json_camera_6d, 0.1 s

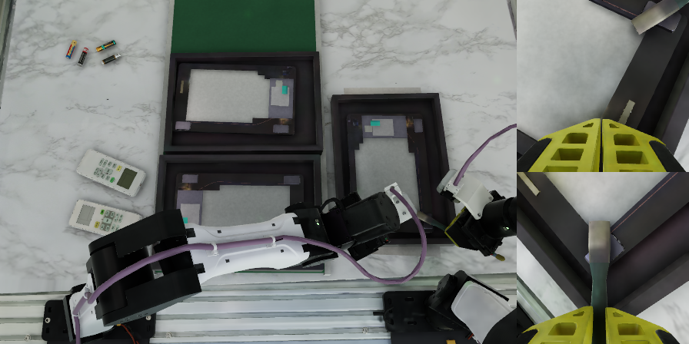R 344 102 798, -33 27 91, 66 -62 42, 8. L 213 88 828, 59 -4 81, 44 85 -27, 0. Camera 856, -3 -30 -95
{"right": {"position": [0.344, 0.102, 0.798], "rotation": [-0.677, -0.735, -0.031, 0.657, -0.624, 0.423], "gripper": 0.008}, "left": {"position": [0.213, 0.088, 0.828], "rotation": [0.679, -0.518, -0.520, 0.442, 0.854, -0.273], "gripper": 0.000}}

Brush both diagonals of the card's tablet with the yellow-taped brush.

{"right": {"position": [0.342, 0.091, 0.778], "rotation": [-0.649, -0.761, -0.013, 0.685, -0.592, 0.424], "gripper": 0.000}, "left": {"position": [0.207, 0.085, 0.816], "rotation": [0.709, -0.511, -0.486, 0.434, 0.859, -0.272], "gripper": 0.000}}
